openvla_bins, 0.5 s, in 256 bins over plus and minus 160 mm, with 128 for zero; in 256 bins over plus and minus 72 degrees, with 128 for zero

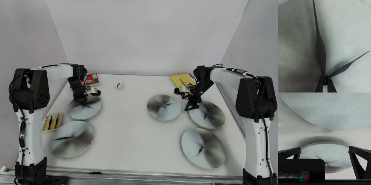R 273 62 850, -40 65 65, -10 67 -73, 96. L -331 66 865, 1 73 68, 35 63 -69, 9. Camera 691, 1 -73 -69

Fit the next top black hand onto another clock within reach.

128 128 128 128 128 128 255 128 129 128 127 128 128 0
